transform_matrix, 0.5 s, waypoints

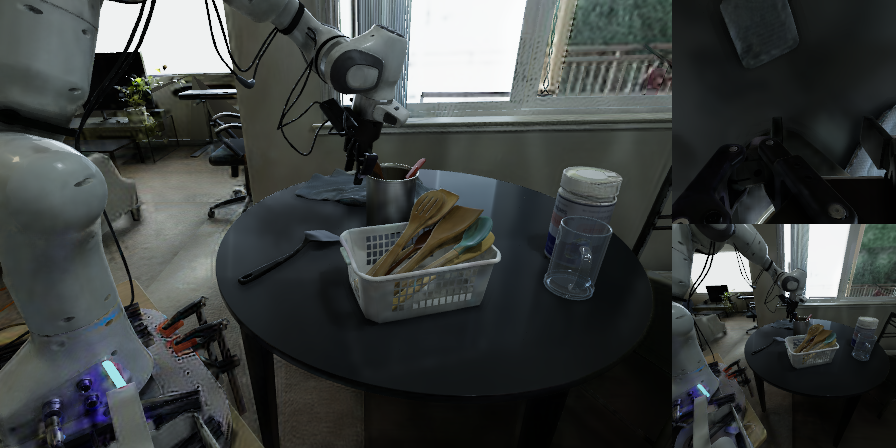R 640 81 171, -3 31 -95, 37 89 27, 60. Camera -1 -569 499, 59 67 -46, 74 -68 -3
matrix: -0.928 0.370 -0.034 0.640 0.343 0.888 0.306 0.081 0.144 0.273 -0.951 0.171; gripper: 0.060

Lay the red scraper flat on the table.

matrix: -0.768 0.603 0.217 0.746 0.533 0.789 -0.307 0.058 -0.356 -0.120 -0.927 0.213; gripper: 0.034
